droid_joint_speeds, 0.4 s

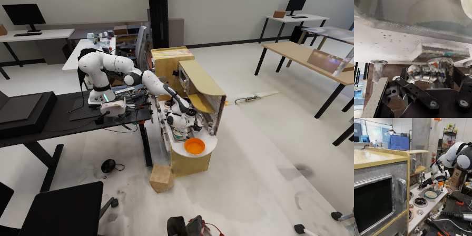R joints -23 93 -18 -45 107 134 -123, 742 -341 34, 76 27 -60, -34 94 -1, 87. Camera 339 -1246 999, 17 72 -67, 97 -23 0

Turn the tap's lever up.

[0.01, -0.14, 0.00, -0.20, -0.01, -0.06, -0.19, 0.00]
